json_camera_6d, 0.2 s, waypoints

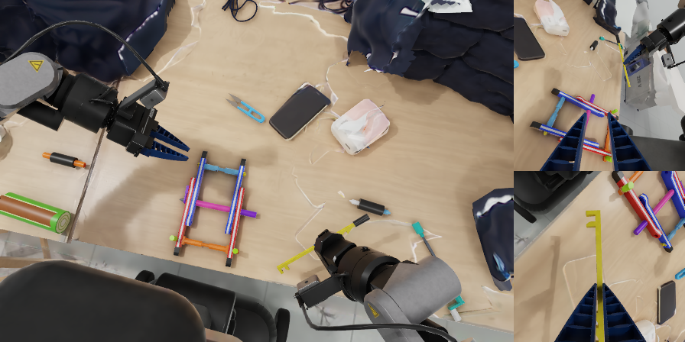R 133 160 774, -29 -3 96, -54 -82 -19, 7. L -151 -37 739, 82 41 40, 4 65 -76, 26. Camera 911, 0 -22 -98
{"right": {"position": [0.133, 0.160, 0.774], "rotation": [-0.789, 0.573, -0.221, -0.540, -0.819, -0.195], "gripper": 0.007}, "left": {"position": [-0.151, -0.037, 0.739], "rotation": [0.568, -0.640, -0.518, 0.042, 0.650, -0.758], "gripper": 0.026}}

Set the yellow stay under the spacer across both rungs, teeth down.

{"right": {"position": [0.113, 0.147, 0.767], "rotation": [-0.725, 0.659, -0.200, -0.605, -0.748, -0.273], "gripper": 0.000}, "left": {"position": [-0.140, -0.052, 0.721], "rotation": [0.535, -0.695, -0.480, 0.058, 0.597, -0.800], "gripper": 0.027}}
